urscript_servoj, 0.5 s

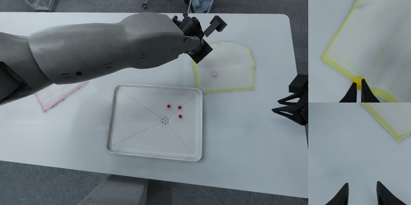R joints -63 -93 95 102 -39 -27 40, 419 -523 118, 18 24 -95, 79 -61 -1, 34. L joints 65 2 -94 -62 84 41 -18, 636 -273 79, 34 -41 -85, -77 -64 0, 5. Camera 323 -145 541, 19 8 -98, 8 -99 -7
servoj([-1.0991, -1.6299, 1.6530, 1.7879, -0.6818, -0.4771, 0.6921]) # right
rq_move(159) # right
servoj([1.1351, 0.0310, -1.6373, -1.0872, 1.4704, 0.7187, -0.3066]) # left
rq_move(240) # left

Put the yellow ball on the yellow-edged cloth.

rq_move(158) # right
servoj([1.0821, -0.1161, -1.6319, -0.8697, 1.3601, 0.6551, -0.2060]) # left
rq_move(255) # left
